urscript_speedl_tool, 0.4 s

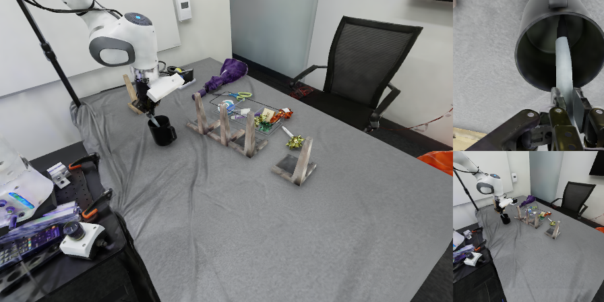R -320 473 748, -22 96 16, -56 1 -83, 14. Camera 611, -4 68 74, 100 6 0

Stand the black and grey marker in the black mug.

speedl(in_tool([0.000, 0.000, 0.000, 0.00, 0.00, 0.00]), a=5)
rq_move(254)
